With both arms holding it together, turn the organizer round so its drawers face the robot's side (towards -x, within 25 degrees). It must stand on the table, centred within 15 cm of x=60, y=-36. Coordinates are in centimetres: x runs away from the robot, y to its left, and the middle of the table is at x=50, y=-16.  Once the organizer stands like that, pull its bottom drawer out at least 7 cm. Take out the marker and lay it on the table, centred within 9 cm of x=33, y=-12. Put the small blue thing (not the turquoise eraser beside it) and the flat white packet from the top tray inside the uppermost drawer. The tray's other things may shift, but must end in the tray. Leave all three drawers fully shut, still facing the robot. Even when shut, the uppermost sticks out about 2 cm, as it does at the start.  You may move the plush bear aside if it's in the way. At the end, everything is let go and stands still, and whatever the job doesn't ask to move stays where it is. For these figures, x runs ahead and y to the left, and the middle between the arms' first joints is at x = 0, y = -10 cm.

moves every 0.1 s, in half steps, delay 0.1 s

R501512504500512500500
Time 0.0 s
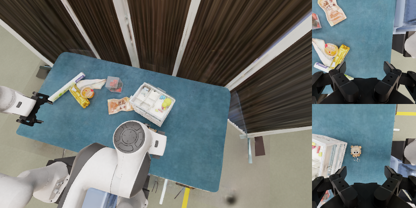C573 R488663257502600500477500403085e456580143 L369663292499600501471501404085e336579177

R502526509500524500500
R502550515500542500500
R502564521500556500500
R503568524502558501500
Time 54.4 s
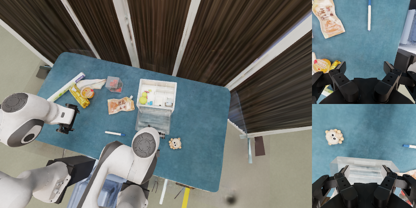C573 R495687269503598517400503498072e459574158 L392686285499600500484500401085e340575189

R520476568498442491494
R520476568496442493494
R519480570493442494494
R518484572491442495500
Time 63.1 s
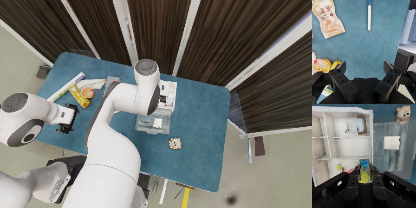C573 R494680310500600500486500401018e470575201 L392686285499600500484500401085e340575189

R503530505502500501483
R501536502500500500492
R499528502
R499518502
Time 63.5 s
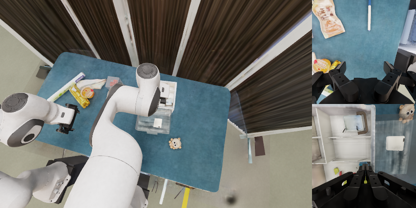C573 R494686311500600500486500401001e471576203 L392686285499600500484500401085e340575189

R501506502
R501508502
R502508513
R504506522
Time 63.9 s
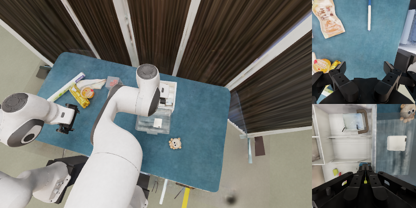C573 R494687311500600500486500401001e471577205 L392686285499600500484500401085e340575189

R504508530
R504508528
R505508526
R505508526
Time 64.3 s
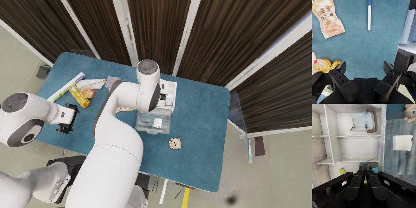C573 R495687316500600500486500401001e471578208 L392686285499600500484500401085e340575189

R503506524
R504504522
R502498513
R503494505
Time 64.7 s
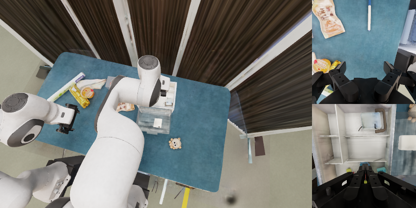C573 R495687321500600500486500401001e472579212 L392686285499600500484500401085e340575189

R500494500500500500535
R500494500500500500535
R500498500500498500532
R501500498500500500523
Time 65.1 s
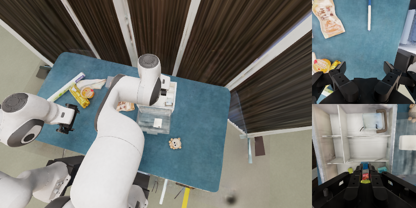C573 R495686321500600500486500401017e472580212 L392686285499600500484500401085e340575189

R501500498500500500514
R501500498500500500505
hold
hold
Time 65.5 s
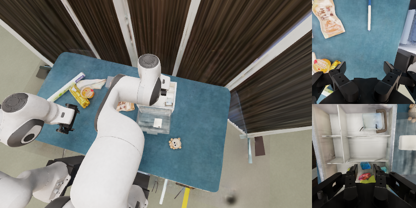C573 R495686321500600500486500401036e472580212 L392686285499600500484500401085e340575189

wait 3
R501506498
R502512494
R501516496
R502516501
R501510502502500501464
R501506504502500501464
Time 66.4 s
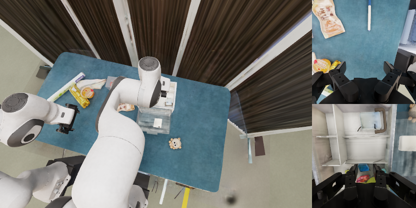C573 R496689320500600500486500401034e472580212 L392686285499600500484500401085e340575189

R499502502500500500467
R498500501499500502477
R499500502499500502480
R501500502500500500480
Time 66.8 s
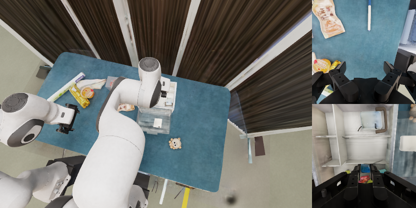C573 R495689320500600500486500401020e472580212 L392686285499600500484500401085e340575189

R499500502500500500480
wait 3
R500488500
R500478500
R500454494
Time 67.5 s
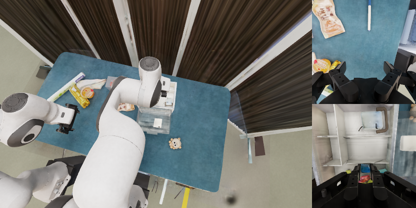C573 R496688320500600501486500401020e472579211 L392686285499600500484500401085e340575189

R500438487
R490454449
R483482416
R475506393
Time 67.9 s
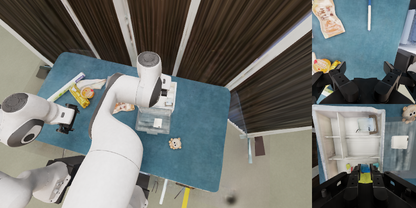C573 R494678315499600500486500401020e471577204 L392686285499600500484500401085e340575189

R476502397
R479500402
R480504405
R488536436
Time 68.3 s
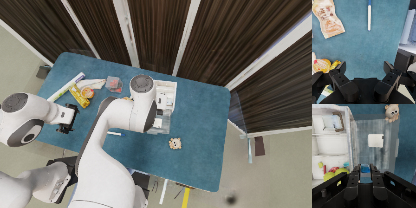C573 R489679294499600500486500401020e468572187 L392686285499600500484500401085e340575189

R494562465
R500588494
R501592502
R501568504
